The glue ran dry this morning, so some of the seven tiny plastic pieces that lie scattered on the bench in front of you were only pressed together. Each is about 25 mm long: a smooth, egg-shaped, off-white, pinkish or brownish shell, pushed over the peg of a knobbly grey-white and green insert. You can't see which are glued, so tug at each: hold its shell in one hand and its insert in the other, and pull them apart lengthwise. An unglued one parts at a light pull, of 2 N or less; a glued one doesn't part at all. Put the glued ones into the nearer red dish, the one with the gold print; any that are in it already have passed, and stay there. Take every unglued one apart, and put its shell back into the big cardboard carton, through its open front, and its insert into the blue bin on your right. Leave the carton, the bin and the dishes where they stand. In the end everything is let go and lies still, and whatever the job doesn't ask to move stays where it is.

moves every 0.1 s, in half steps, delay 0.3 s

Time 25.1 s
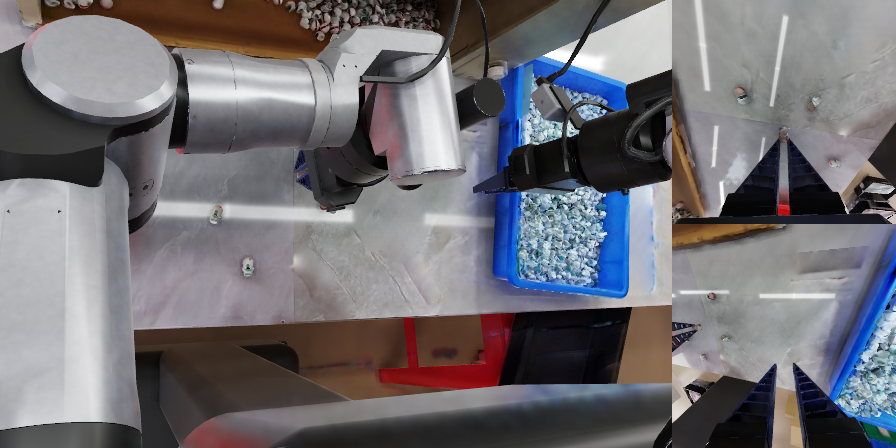C565 R620656280467595498594533505025e673577230 L564670282507600494529492405012e500593268

R372506514497502538500 L481486498470442463490
R372506514497500538500 L481488498470442463490
R371504516499500539500 L478490499470442463490
R375504517497502538500 L478490499470442463490
R379506515496502535500e429568512 L477490500470442463490
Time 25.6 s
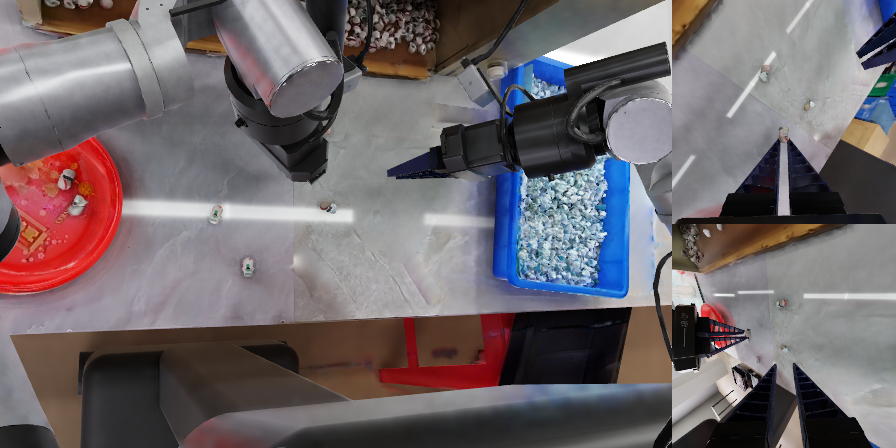C565 R585658283436577496577564505025e663594235 L559666282548586483563453438012e476600258

R403506513497502528500e437554508 L477492500472446464490e455540407
R426504509498502523500 L477492500474448468490e466538405
R464502508499502512500 L484492501478456473490
R490500503 L486494499483466480490
R501500506 L492496501493484490490
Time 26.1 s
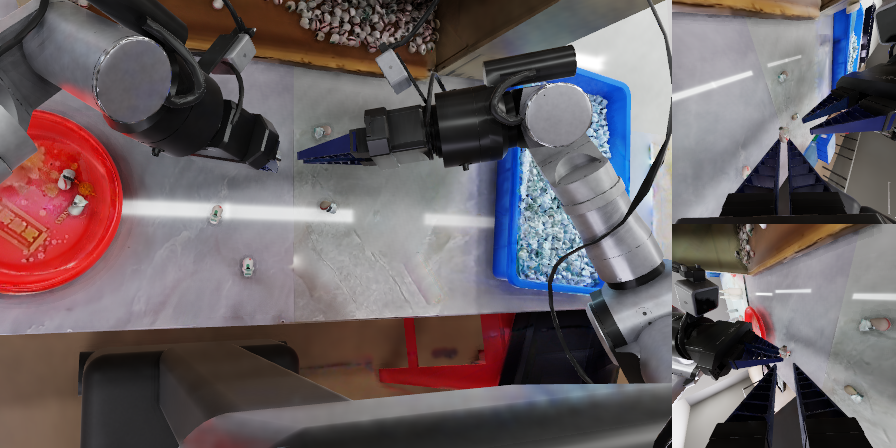C565 R557659286417555496555583503025e649608238 L554664282579561496561421488012e461607239

hold
hold
hold
hold
hold
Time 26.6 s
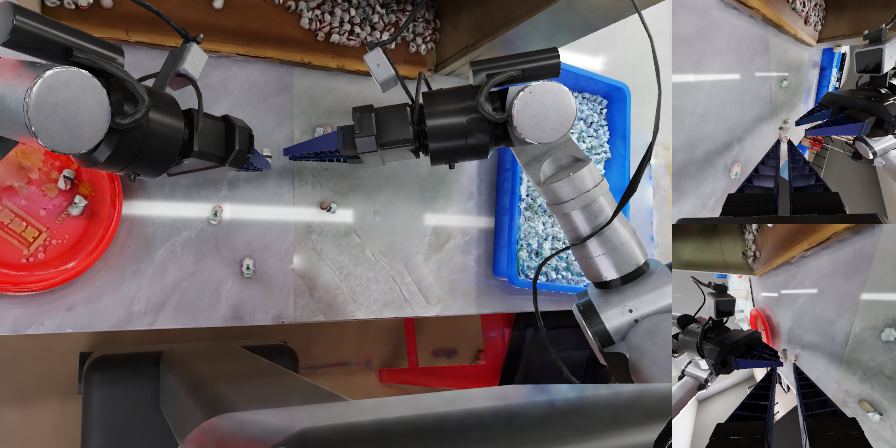C565 R556659287416554496554584503025e646610238 L552663282584554504554416502012e458611229

hold
R486506499
R470514500
R471514498
R480512500
R487510500
R488510499
R493506500500500500475
R497502500500500500475
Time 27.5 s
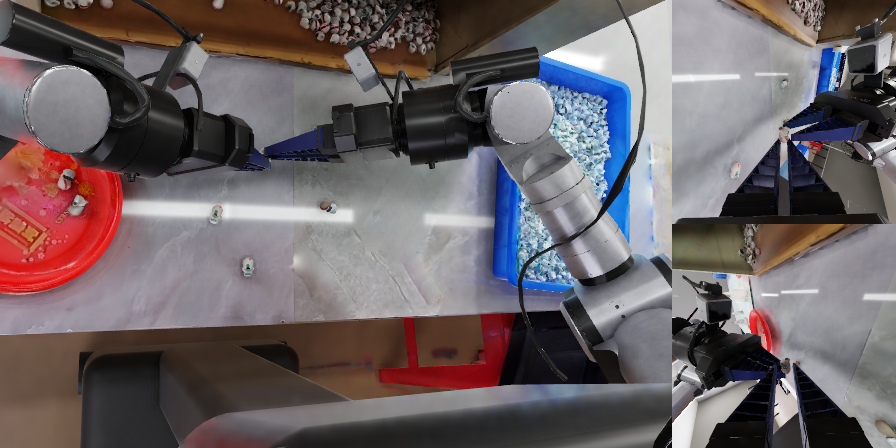C565 R550662287416554496554584503025e643611239 L552663282584554504554416502012e458611229

R500500500500500500487
R500500500500500500487
R500500500500500500487
R500500503 L501500496
R499500504 L502500494
R500500507 L502500491
R500500510 L501500488
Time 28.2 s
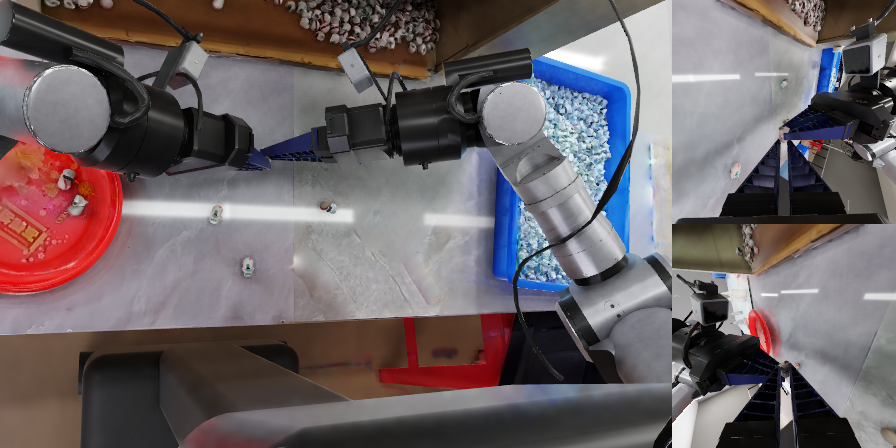C565 R550663287416554496554584502013e642612240 L552663283584554504554416502012e458611229

R500498510 L503500490
R501498508 L503498490
R501498508 L503498490
R503498510 L504500491
R503500510 L504500491
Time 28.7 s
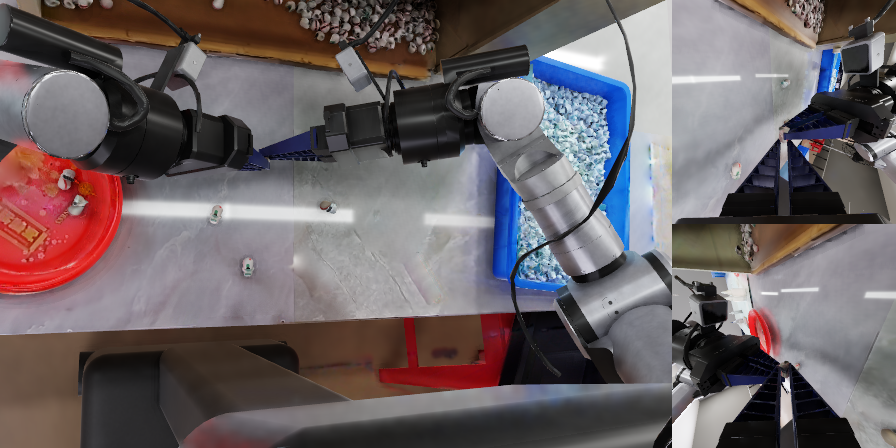C565 R549663286416554494554584502013e642612240 L552663282584554505554416502012e458611228

R503500510 L504500491
R503498510 L503500492
R503498510 L503500492
R503500510 L503500492
R503500510 L503500492
R503498510 L503500492
R503498510 L503500492
R503500510 L503500492
R502500507 L504500495
R502500504 L503500500
R503500502503502500514
R502498501503500500513 L503500502
R525492506500500500510
R550486510 L497500508
R553498519489524482500 L475490504
R540512520479546464500 L454480501
R529512514477550460500 L426488489499498514490
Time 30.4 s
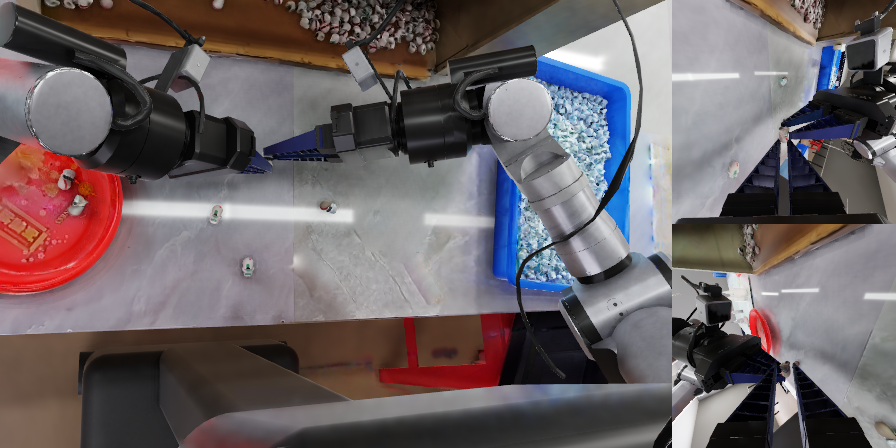C565 R554661288416554495554584503025e645610240 L553663282584554503554416502012e457609228

R526514512476548462500 L407498478498498526490
R514506508485528476500 L441498486502500517490
R516508509485530474500 L437502481502500521490
R530520517475550459500 L404510468500500537490
R524514518474552458500 L383510463501500543490
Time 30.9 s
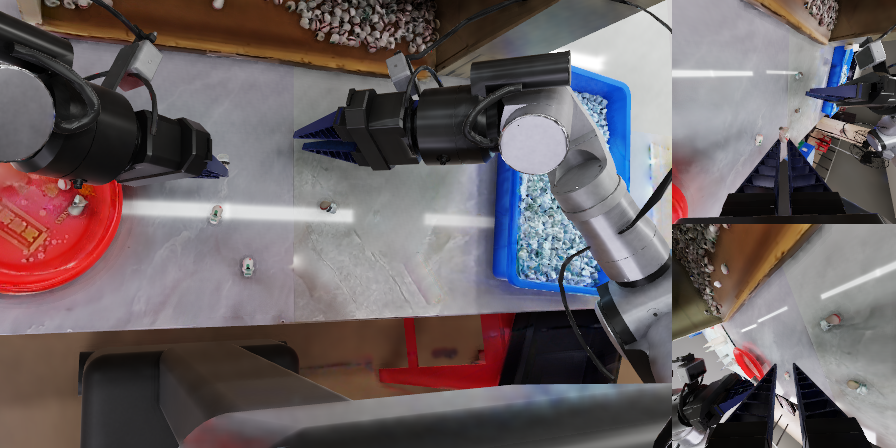C565 R562664293438578512569561461025e650605242 L537660278578563503563422503012e447600224

R526514519474552458500 L390508460500500540490e460438470
R530518520474552458500 L390518460499500542490e470448473
R530518520474550458500e421494556 L393524463499500542490
R525514516478540466500 L419542472499500534490
R518510513485532474500 L444558481498500529490
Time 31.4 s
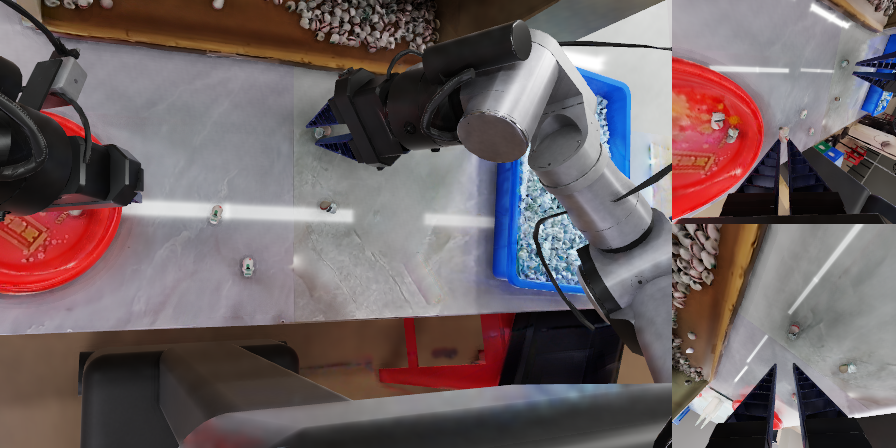C565 R571670297479597510554520418025e640603252 L509664268550587502587450505012e438588219

R514506508492518484500 L468550486497500520490
R503502502 L479536494499500514490
Re508486509 L489518502501500508515
Re510486507 L498506503500500503515
R506500502 L500500507502498501512
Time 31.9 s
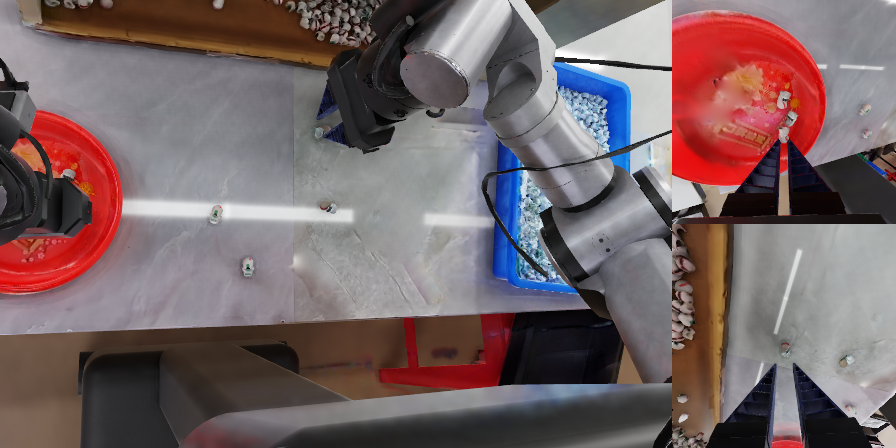C565 R575672300500600500535500406025e628601260 L494676263527596501596473505012e437585217

L499500504
L499500504
L499500504
L499500504
hold
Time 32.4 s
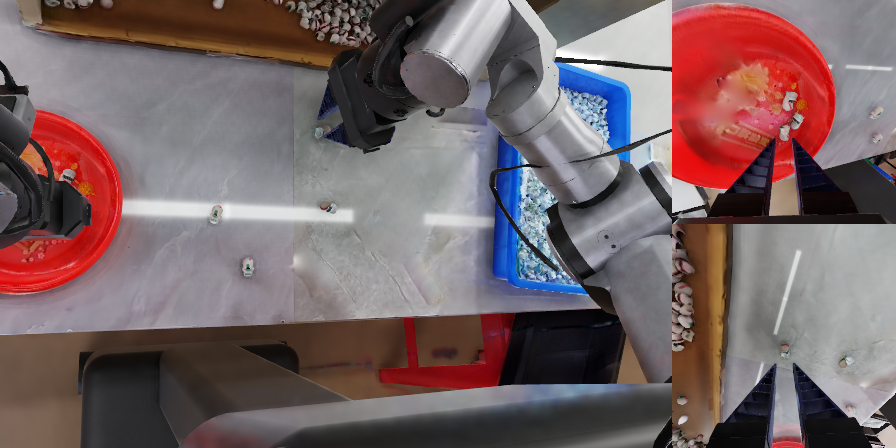C565 R575672300500600500534500406025e628600261 L494676262526597501596474505026e437586218

hold
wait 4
R500514500
R498530499500498500500
R502532497
R502524497
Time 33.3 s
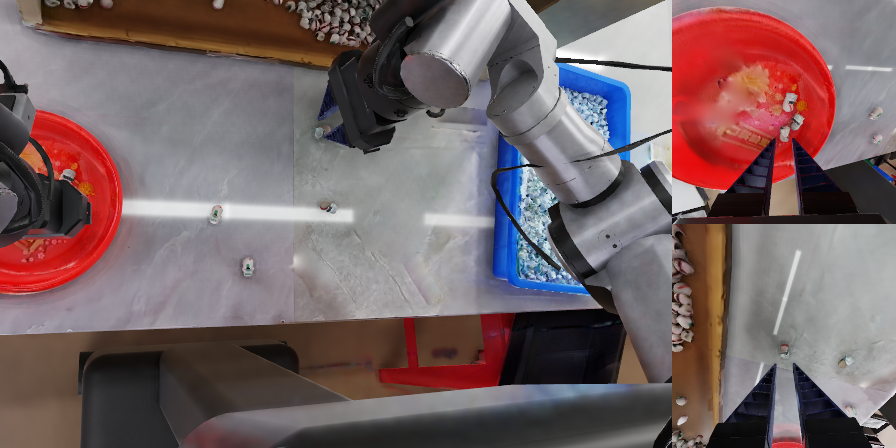C565 R575673300500600500534500406025e628600261 L494677263526597501596474505026e437587218

R501518498
R501518498
R504512498500500500475e504496501
R502506497500500500475e506494502
R502500501500500500488
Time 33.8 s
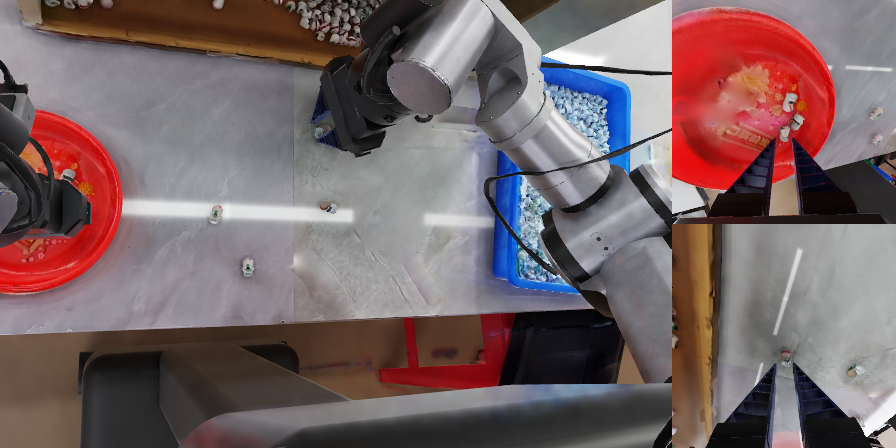C565 R574678300500600500535500406025e628601261 L494677263526597501596474505026e437587218

R500500500500500500488
R502500501500500500488
R494474495
R487446490
R472448484511480516490 L509476504500500490500
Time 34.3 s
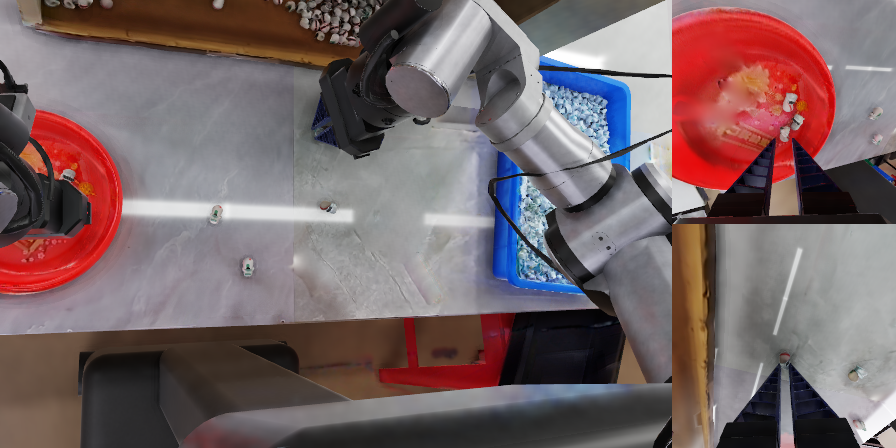C565 R575679300500600500535500406013e629601260 L494677263526597501596474505026e437586217

R462462477520460530490 L520452507502500481500
R462478467523448540490 L542442521502502474500
R460482470528444546490 L568438529502502467500
R464488468529444544490 L591456545503500462500
R462490467528444543490 L606478549501500461500
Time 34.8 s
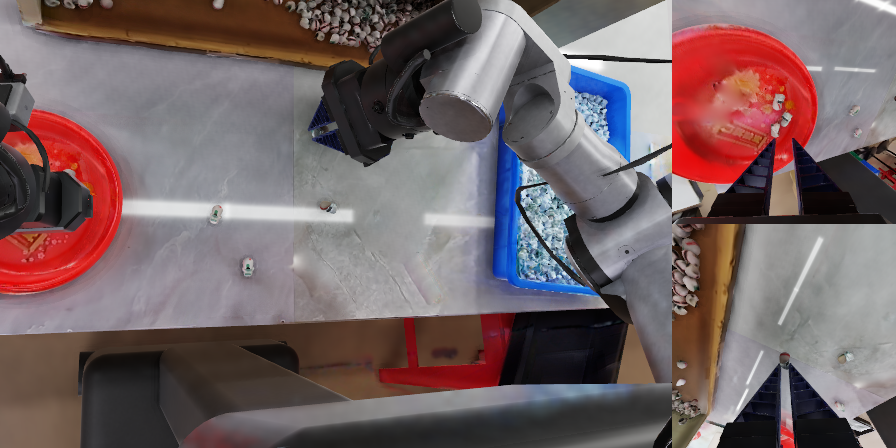C565 R567668296479597510556520420013e638600256 L500668265538592501592462505026e437586218

R464490468527444545490 L615488550503500460500
R467490470527446545490 L612490551503500460500e555580526
R475494476524454538490 L605490546500500463500
R487498488515472524490 L557494527500500480500
R482498487514470525490 L555496526500500480500
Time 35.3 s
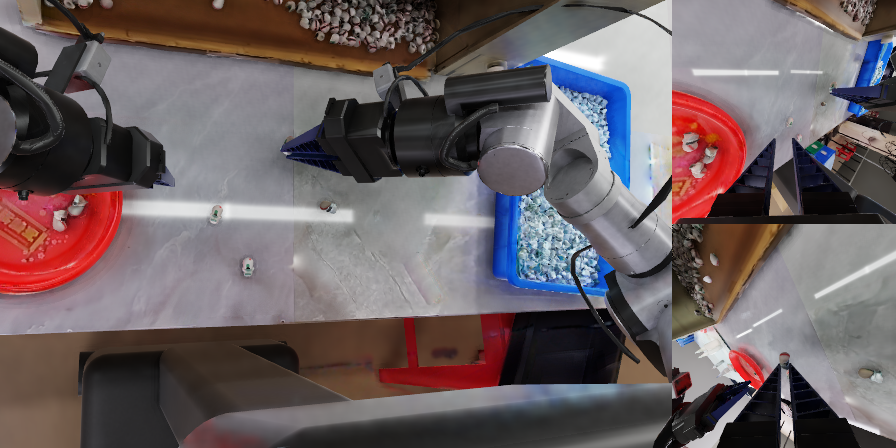C565 R556664287435575510570564468013e651603243 L528661277569572503572431503026e444597223

R475494484517464530490 L566494529501500476500
R484500485515470526490 L565494526501500476500
R494500495506486512490 L532498514500500487500
R500502500 L509502502
hold
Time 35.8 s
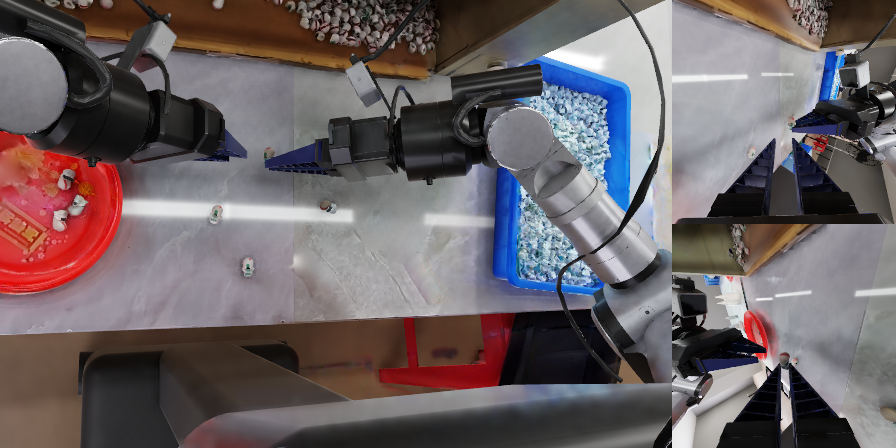C565 R551662283417555497555584503013e650606240 L545659286583555504555416502026e455608228

hold
hold
L514508498
L528516499
L528516499
L520512500
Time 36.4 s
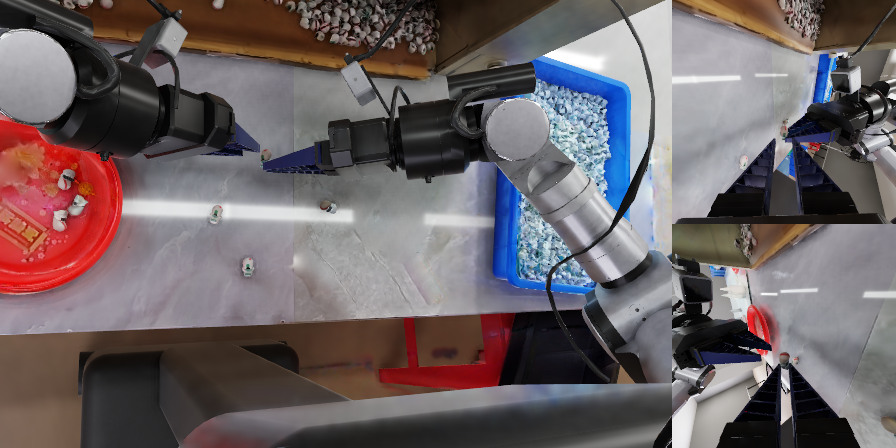C565 R551663283416554496554584503013e648608240 L547660286584554504554416503026e458610230

L514510501
L512510501
L506506502500498500474
L502502501502500501474
L501500498500500500488
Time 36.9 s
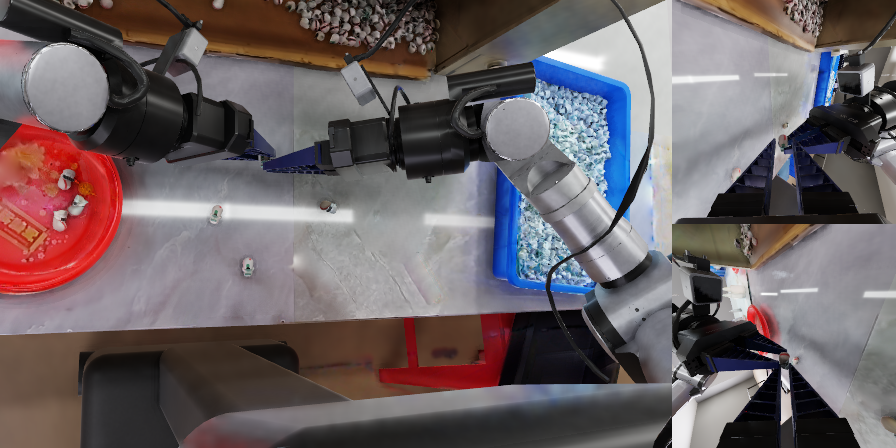C565 R551663283416554496554584503013e648608240 L553663286584554504554416503026e461612231

L501500498500500500489
L501500498500500500489
L501500498500500500489
R500500497 L500500500
R501500496 L500500503
R500500493 L500500507
R500500493 L500500507
L499500504
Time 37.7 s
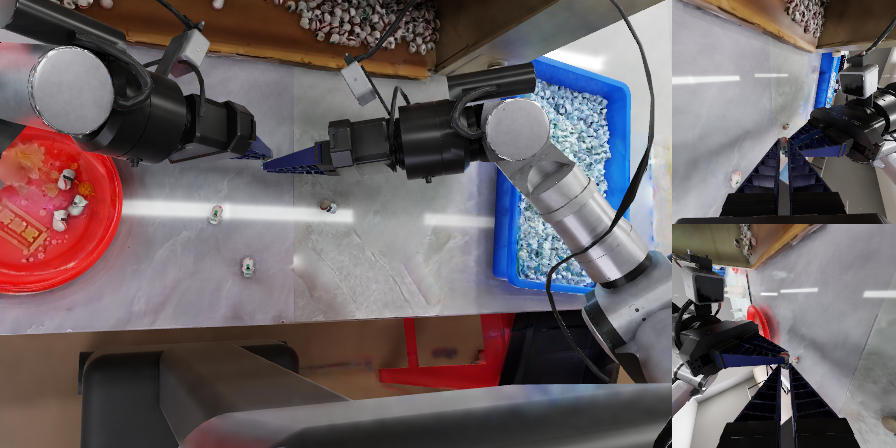C565 R551663282416554496554584502013e648608239 L553663286584554504554416503012e462612231

hold
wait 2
R501502496 L499500504
R500500493 L498500509
R526488489 L478488519
R550476490 L460478527
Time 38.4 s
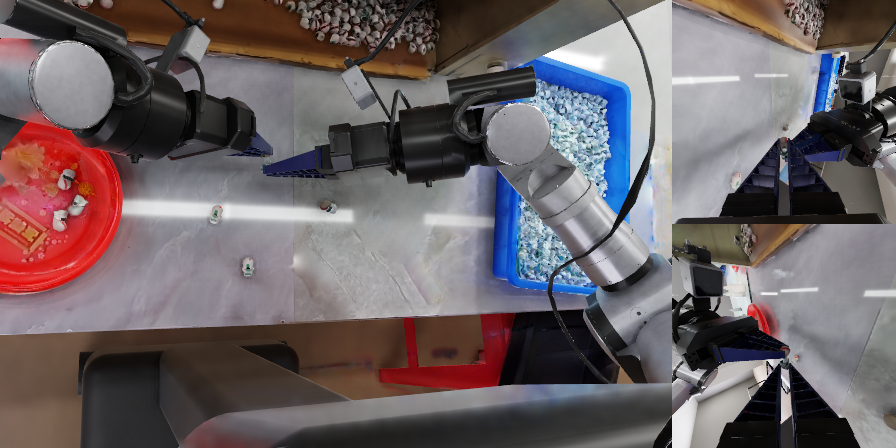C565 R551663281416554496554584502013e650607238 L553663287584554504554416503012e462612232

R588478493503500490490 L448492566507490528490
R612484494503498480490 L451508596513480552490
R628488496502500474490 L464502613519480562490
R631490495502500471490 L465508614520480567490
R632492494502500471490 L467510618521480568490
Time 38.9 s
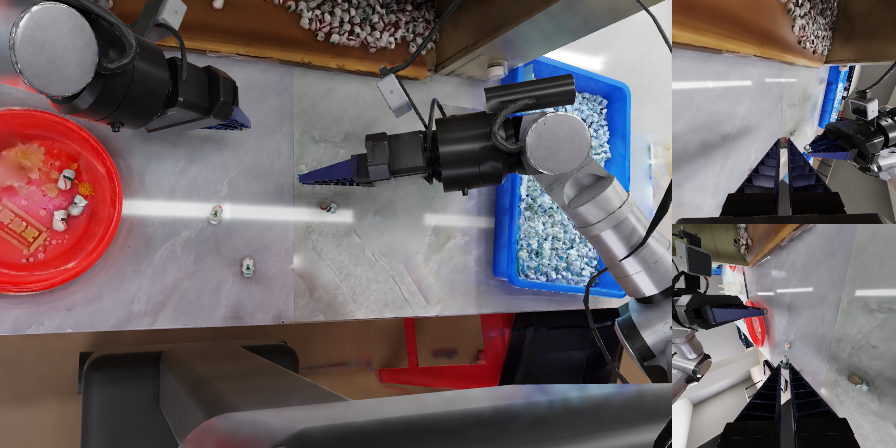C565 R568659279421561496561579503013e659600234 L543663301571569513569428505012e462606240

R631490495502500471490 L468514616520478567490
R634490495502500471490 L470526600515480561490
R632490496502500471490e528446473 L472538584514482555490e616494552
R634492495502500471490e524450475 L477542555509484542490e594504528
R637492497502500471490 L487538528504488528490
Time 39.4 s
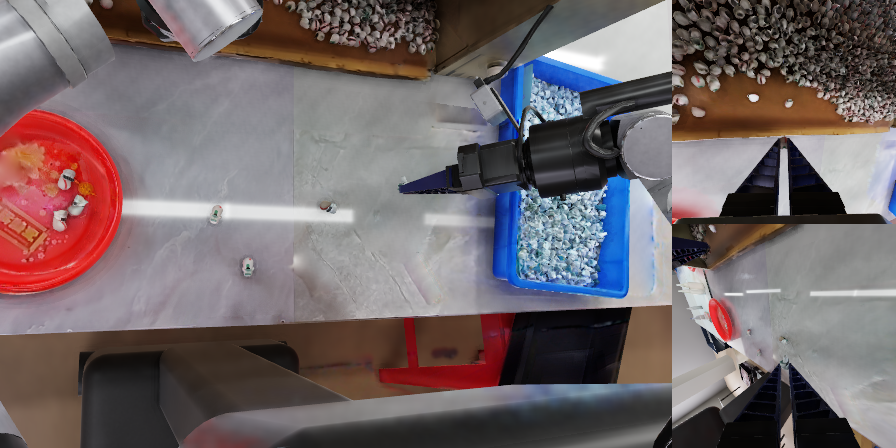C565 R603657278440580497580560504013e672583228 L534667331515592536597479515012e476598260

R638494496501500468490 L486520515502494514515
R635494496503500470490 L495506504500498503515
R636498494502500471490 L496500502502500501511
R638502496500502470490 L496500502
R638504496500502470490e504482488 L500480487496504499500
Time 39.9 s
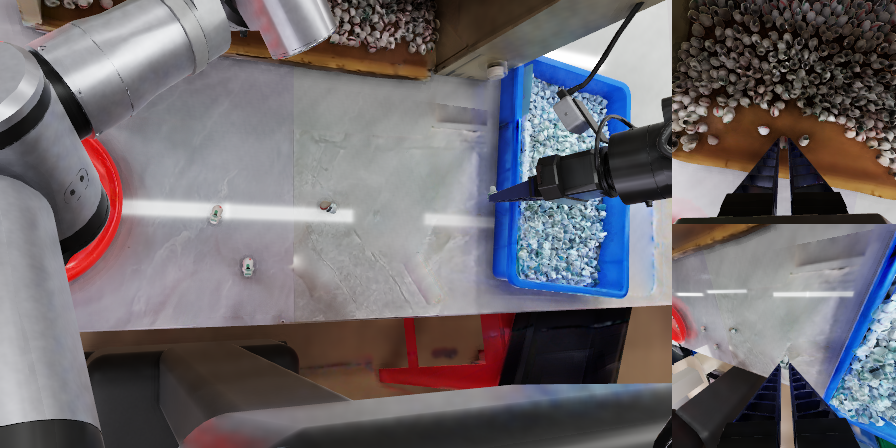C565 R639655276464593498593536506013e678569222 L531674338491591541598499522024e492597266

R638506496502500471490e502490487 L500462473492510501500
R614530495502502474490 L509460444489518502500
R592552497502502474490 L518470416486522499500
R554554495500500483490 L519492394483524500500
R527542500500500490490 L519506387480526500500
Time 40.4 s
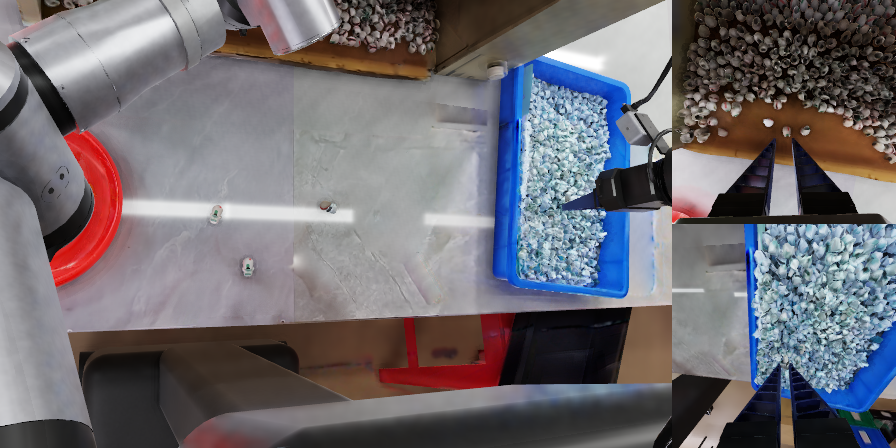C565 R674658275491600500599509505013e679564220 L531668332493593536599501515025e488597265

R510520503501500496514 L518512382479526502500
R503504502500500500514 L516510382480526503500
R502498504500500500511 L517512380479526502500
L516512382480526500500
R487478500500500507500 L515512389482526501500
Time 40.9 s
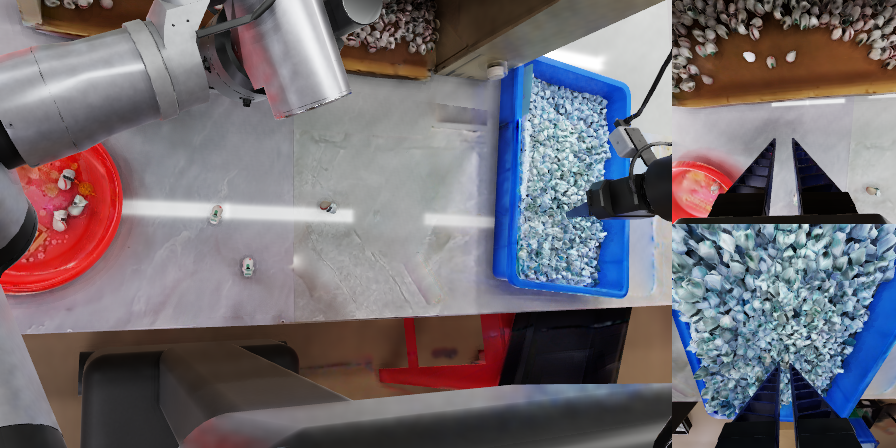C565 R682667274500600500600500506023e678568220 L536669302499598519600503492025e481599262

R476456502500500513500 L515512394482524501500
R468456506500500513500 L515508414484520501500e496492505
R458470503499500512500 L511506431487516500500e496484512
R473484502500500507500 L502502471497508500500
R493494502 L500502490
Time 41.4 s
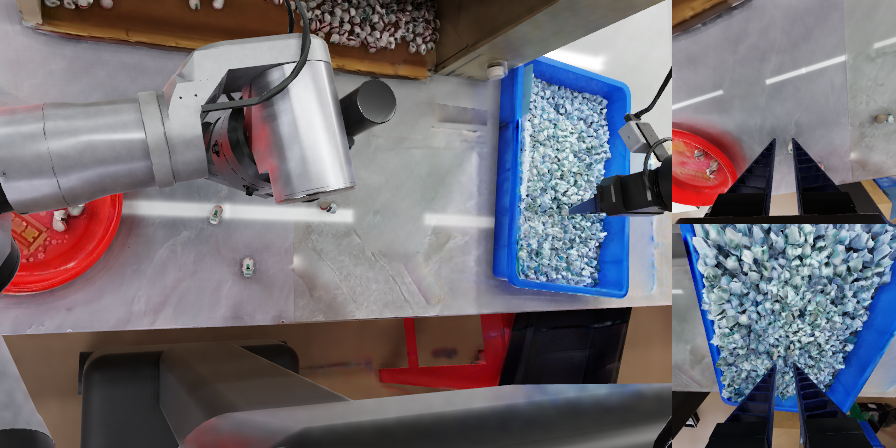C565 R677660275492600500600508505025e679565220 L540672274501600501596500471025e479603258

L499500502
hold
hold
R473496500500500507500 L500516500
R446494502499500512500 L500530500
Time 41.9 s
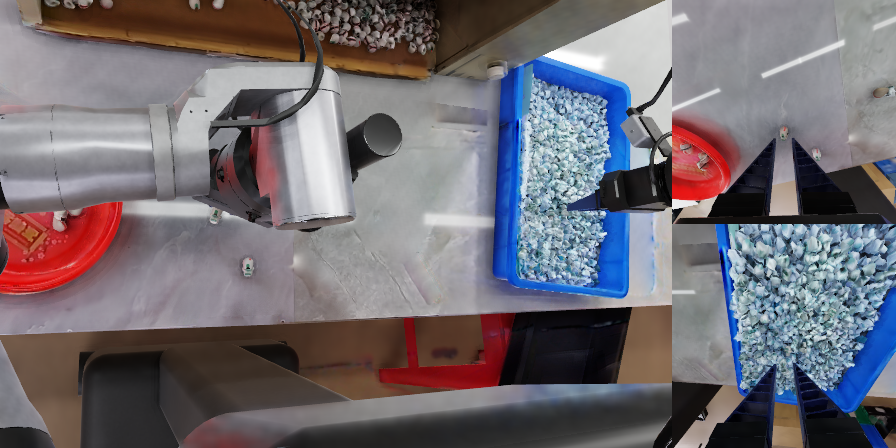C565 R674658276489599500599511505025e679564220 L540672270501600500595499468025e479601259

R414492505498498519500 L498530496
R390490510500498523500 L500522497e501490508
R379488512499500524500 L500516500e500484513
R374486511500498527500 L496512505
R373492510500498527500 L497508500499500502475
R374498508500500527500 L500504500499500502475
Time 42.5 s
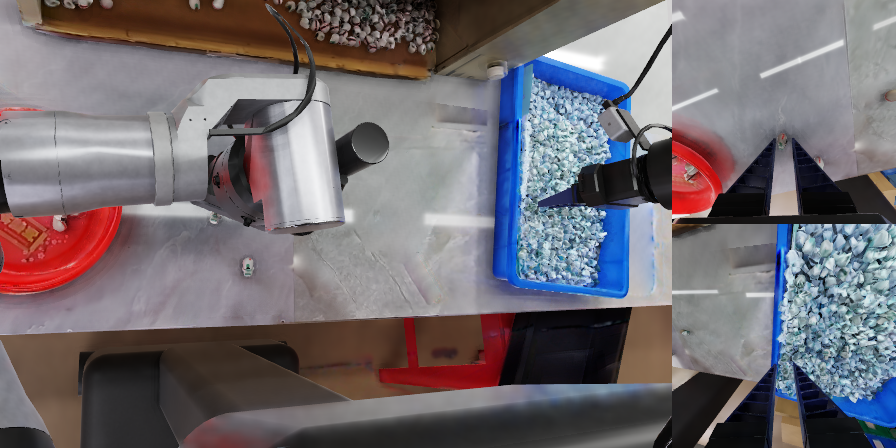C565 R651656277473596498596527504025e678568221 L541678270501600500595499468025e479601259

R371502509500498527500e479564514 L501502498500500500488
R373504510500498527500e474570518 L501500498500500500490
R372502512500500527500 L505476504500500500490e500478517
R373504510500500527500 L508454509500500500490e501466526
R373506510500498527500 L514450528500496483490
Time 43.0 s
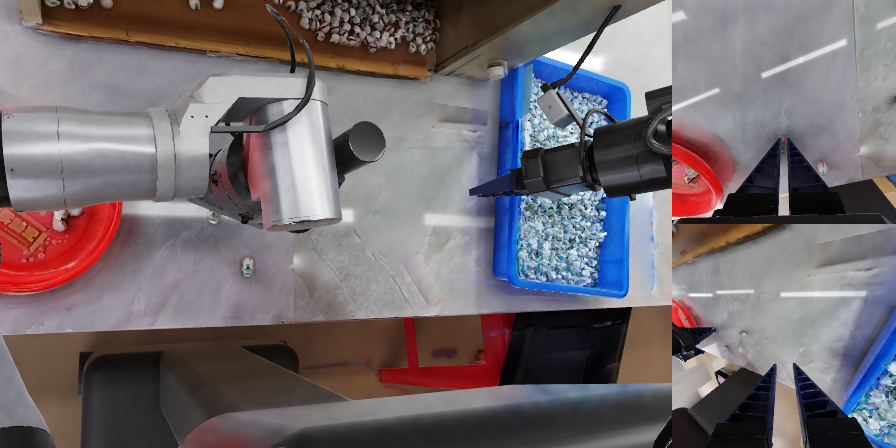C565 R618656279449586497586551504025e673581225 L540679270500600500595500468011e478600260

R376506510500500527500 L522456534496490465490
R376506510500500527500 L518468536494480448490
R376506510498500526500 L522478531492476437490
R380506510499500524500 L514484531491474436490
R386506510499500524500 L518484533489474434490
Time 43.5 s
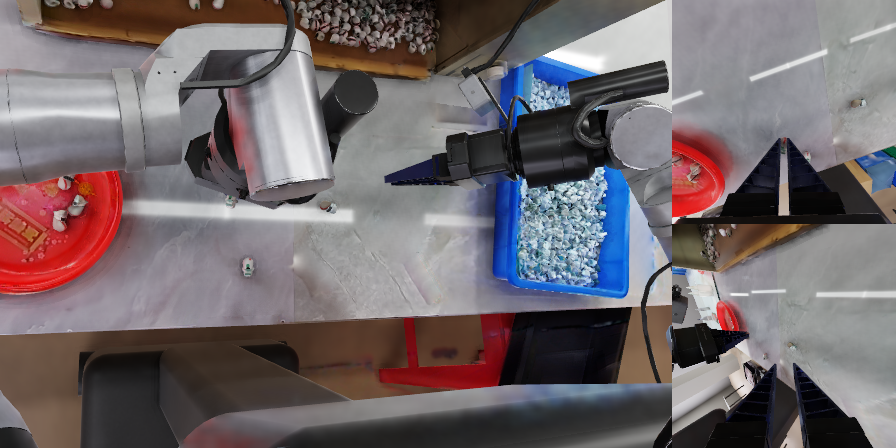C565 R584658281429570496570571504025e663597230 L546668276525597497594475475011e470596258

R407504508500500520500e442548511 L512490534490476440490
R427504508499500514500e450538507 L509492534491476446490e491548428
R464502505500500507500 L507494528492480457490e507548443
R490500503 L507496520492482464490
L503498512496490482490
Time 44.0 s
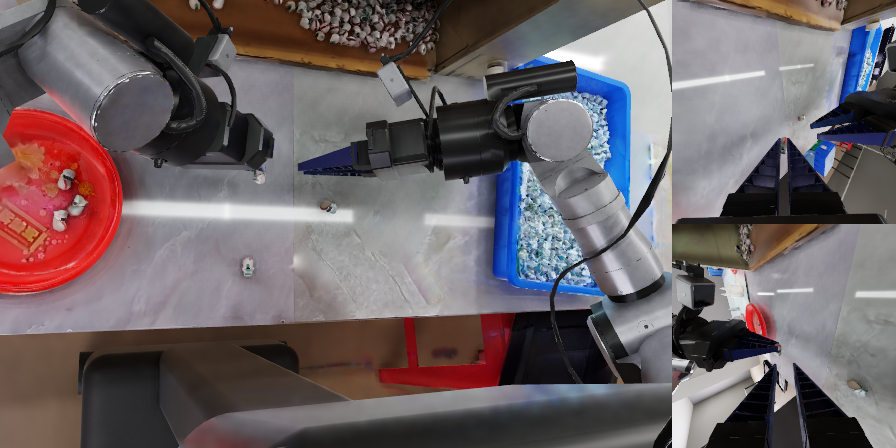C565 R558659282416555496555584503025e651609234 L551663284575566500566425495011e456601241

L498504503
hold
hold
hold
hold
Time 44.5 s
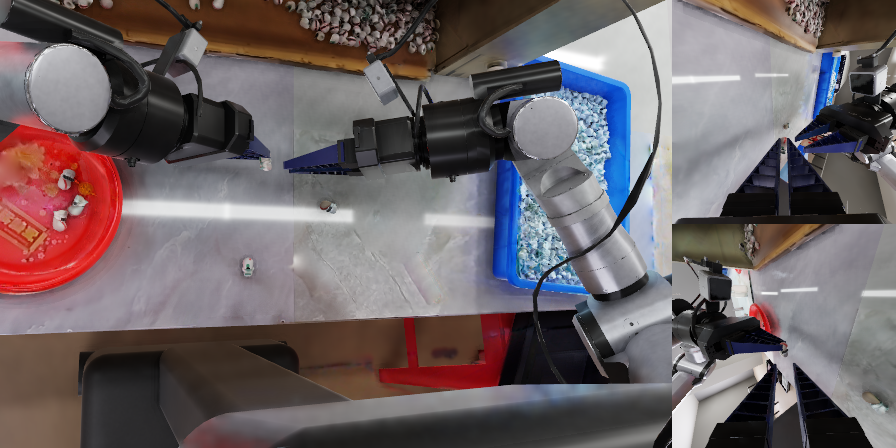C565 R556659282416554495554584503025e648611235 L552663286584554504554416503011e457607234

hold
R487508500
R473516500
R472516497
R480512497
R486510499
R487510498
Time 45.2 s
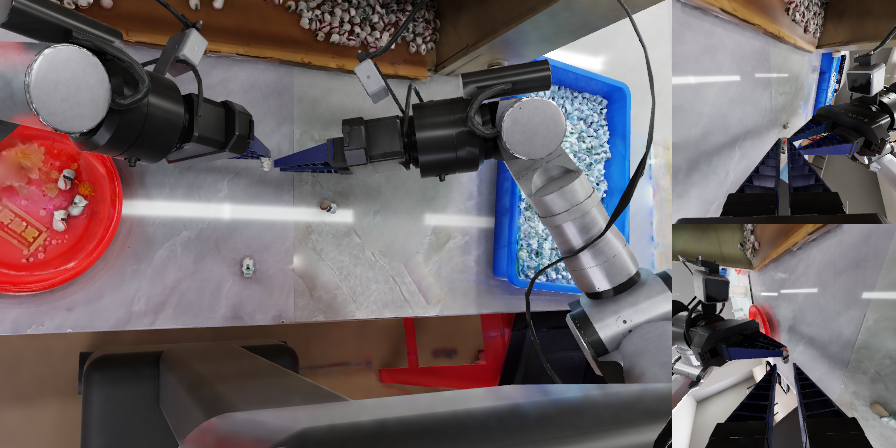C565 R552661283416554496554584503025e646612235 L552663286584554504554416503011e457607234

R493506500500500500475
R498502499500500500475
R500500500499500502487
R498500499499500502488
R498500499500500500488
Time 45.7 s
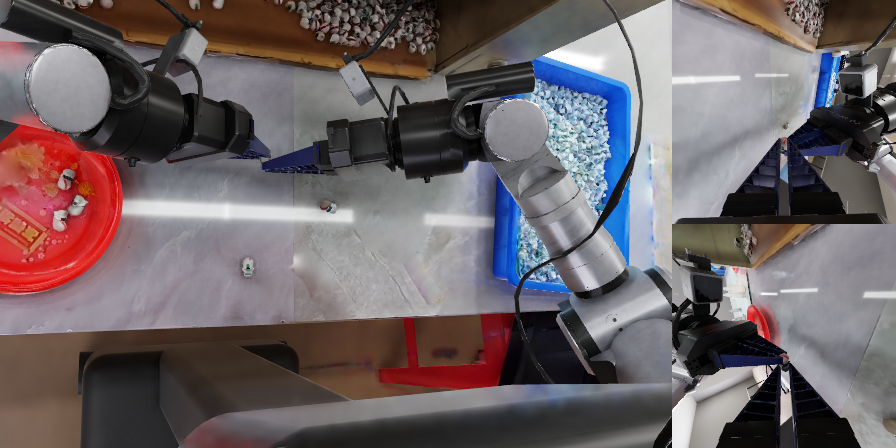C565 R550663283416555496555584503013e644613236 L552663286584554504554416503011e457607234

R500500497 L500500503
R499500494 L499500504
R500500493 L500500507
R500500490 L500500510
R500500490 L500500510
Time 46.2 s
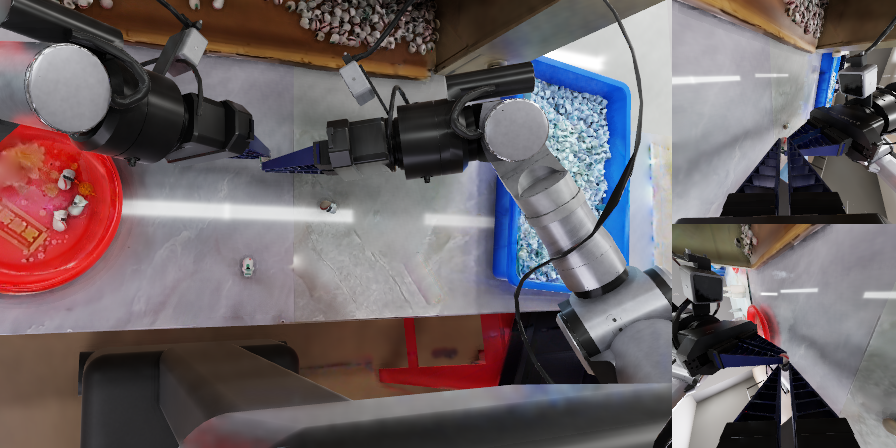C565 R550663283416554496554584503012e644613236 L552663286584554504554416503011e457607234

R497500490 L498502509
R497500490 L498502509
R497500490 L497500508
R497500490 L497500508
R497500490 L497500508
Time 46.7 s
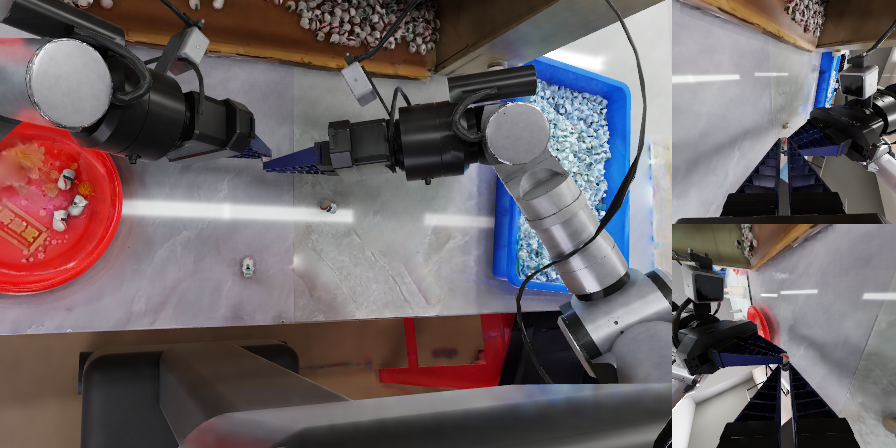C565 R550663283416555497555584503012e644613235 L553663286584554503554416503011e458607235

R497500490 L497500508
R497500490 L497500508
R497500490 L497500508
R497500490 L497500508
R497500490 L497500508
R497500490 L497500508
R497500490 L497500508
R498500493 L498500503
R497500498 L497500500
R498500499497498500514 L498500499
R497500500499498502514 L498500499
R523492500500500500511
R552486504 L502500494
R558496499515480484500 L480488493
R549510491528458469500 L456478492
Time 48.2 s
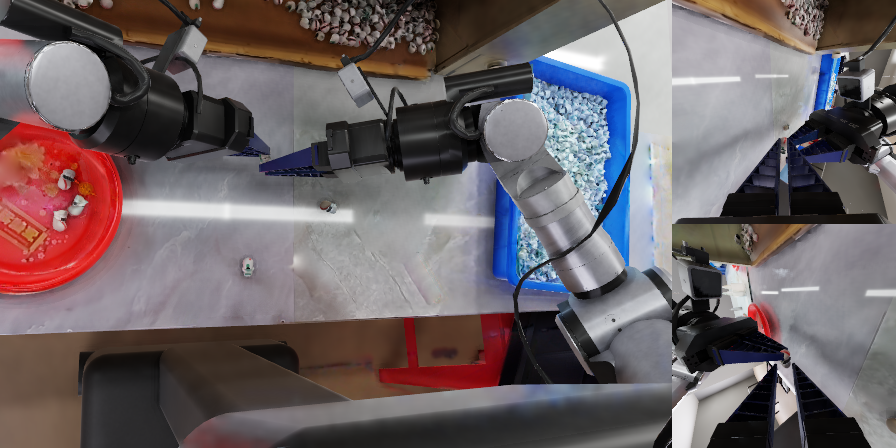C565 R551662281416554494554584503025e645612237 L552663287584554505554416503011e456606234

R542512494533448462500 L422488491499502522490
R542518491533446460500 L402498487498502543490
R542518491535444459500 L391502486498502556490
R540518490535442459500 L386506482498504563490
R540518490535442459500 L383508483497504565490
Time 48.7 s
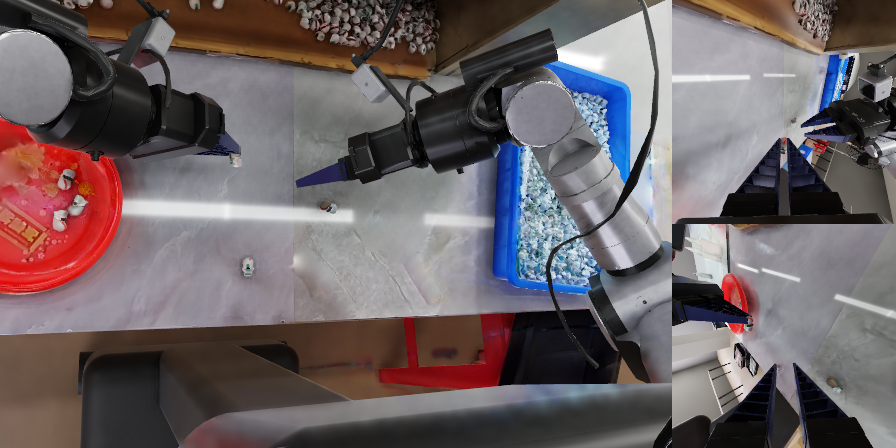C565 R565664278438576482566563540025e648604245 L536661286574567504567426505011e450599234

R537518490535444459500 L382506484497504565490e492460524
R536516489533444462500 L382516484495504566490e505480526
R533514490530446463500 L386522485497502565490
R528512493526458469500 L412540487497502558490
R519508494520466477500 L441558489496502549490
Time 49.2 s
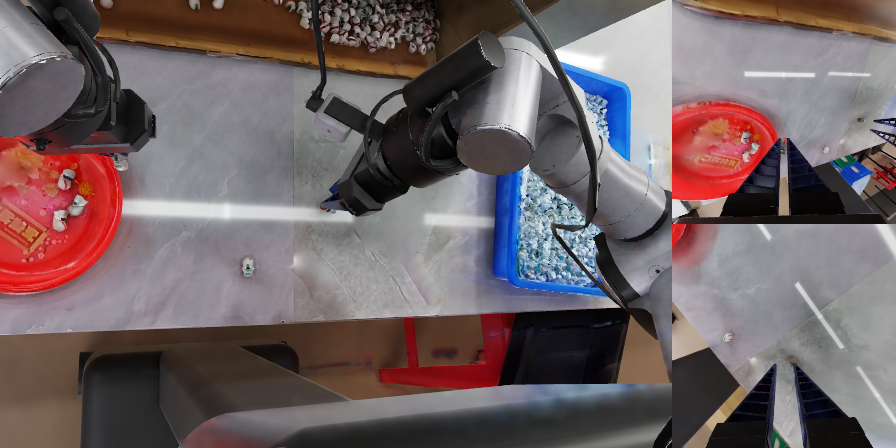C565 R576670274481597488548520585025e643598255 L503664283521598501598479506011e444585240

R511504498511482488500 L466552489496502535490
R500500503504496498500e501474518 L479540492496500525490
R500500507e502474517 L491520496498500513516
R500498510 L498506496498500503516
R500500507 L497500500499500502512
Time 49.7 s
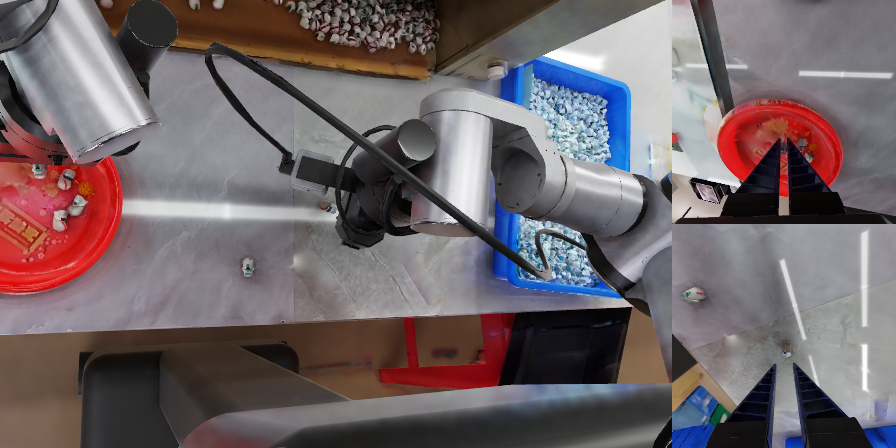C565 R580672272500600499528501596025e638597260 L488676281481598500598519505011e450588247

R500498507
hold
L501500496
hold
hold
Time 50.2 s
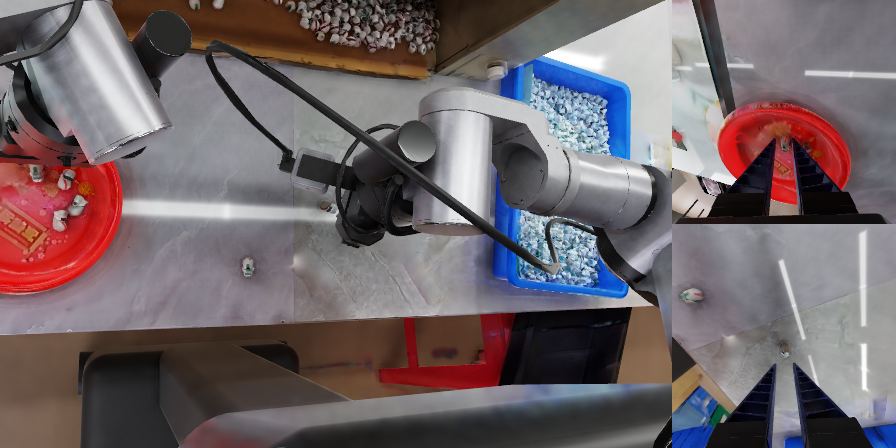C565 R581672272500600499528500596025e639594261 L487676281479598499598521505026e452590248

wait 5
R500516500
R500532500
R501530496
R501522496
R498518499
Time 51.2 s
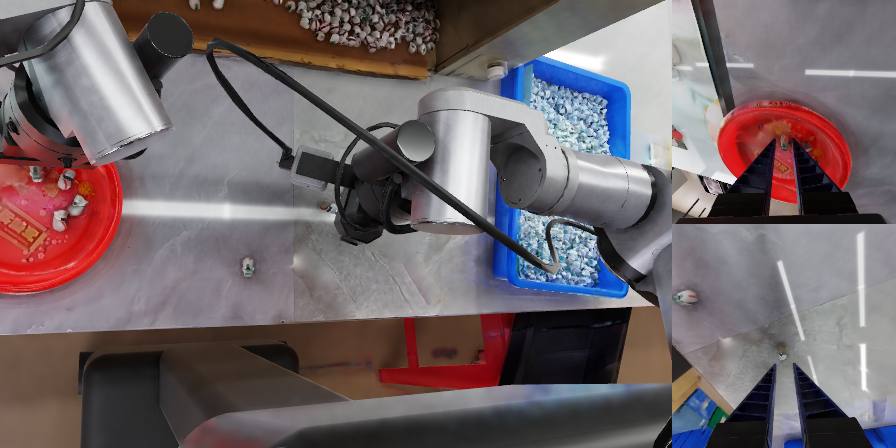C565 R581675273500600500528500596025e639595261 L487676281479598499598521505026e453590248

R498516496e498496506 Le495484506
R498508496500498500475e498492506 Le495484506
R503502500500498500475 L495500504
R500500500500498500487
R498500499500498500488
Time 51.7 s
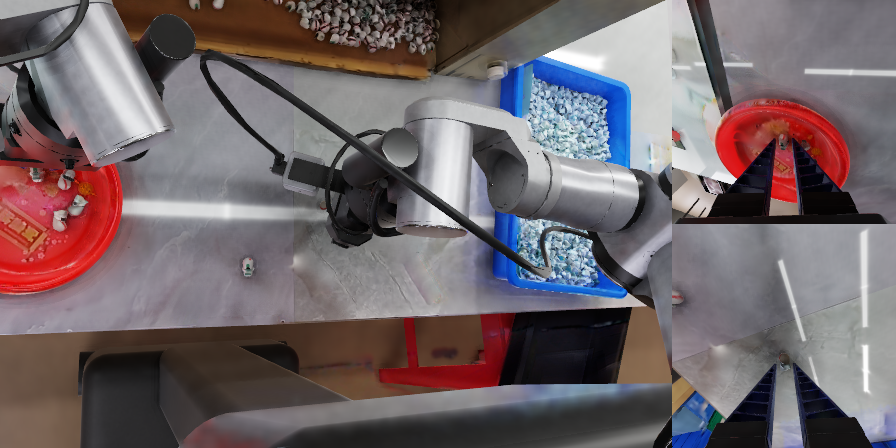C565 R580679273500600500528500596013e638596261 L488676281479598498598521504026e453589249

R498500499500500500488
hold
R492474501
R485446504
R463448513489518514490 L512476501501500486500
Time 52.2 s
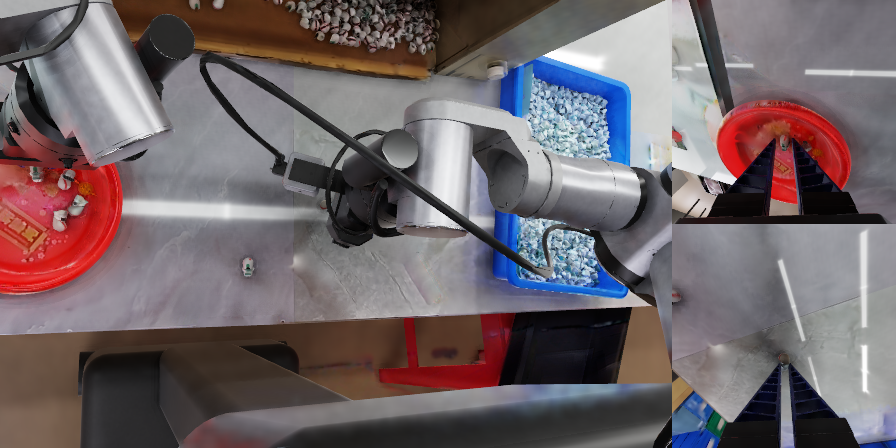C565 R581679273500600500528500596012e638595261 L488676281479598499598521504026e452588249

R452462514478536529490 L523452502502500471500
R454476521473552537490 L551440508503500455500
R456484519467558540490 L582438507505500444500
R457488521466560542490 L604456511505500439500
R457490521466560542490 L619478511505500436500
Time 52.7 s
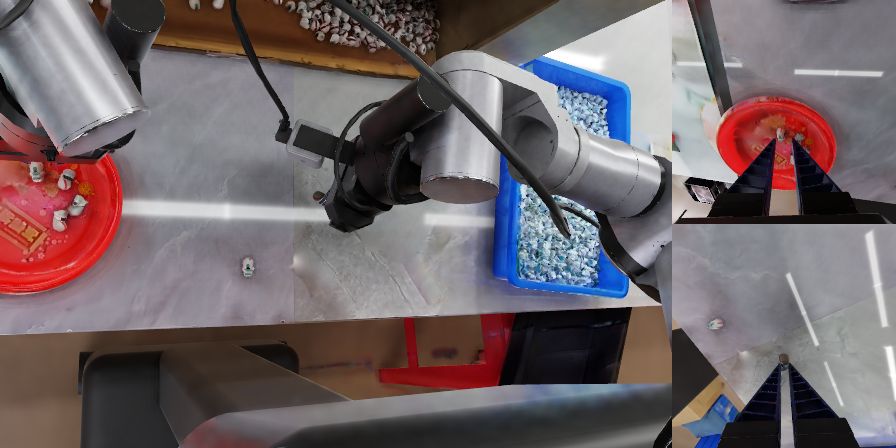C565 R571668275481597488546520586012e640594261 L494669281500600499600500505026e447584245

R458490519465560541490 L623490512502498434500
R456490519466560539490 L623490512502498434500
R457492518467558540490 L616490512502498437500e528582469
R458492516467556540490 L610492510503498440500e541592468
R470494513473546530490 L588494509501496451500
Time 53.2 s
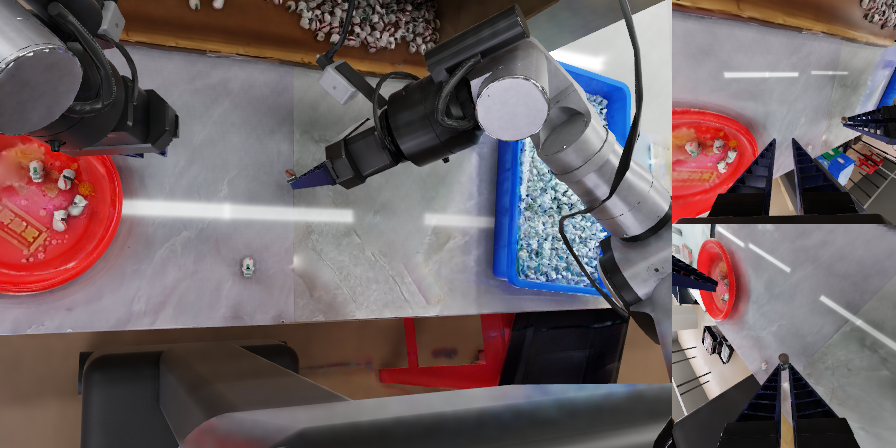C565 R558664280437576482566564541012e646601250 L526661284557582502582443503026e445588237

R477494510479536524490 L567496507500498463500
R488496506489518514490 L534498505500498480500
R499504502496506502490 L508502503
hold
hold
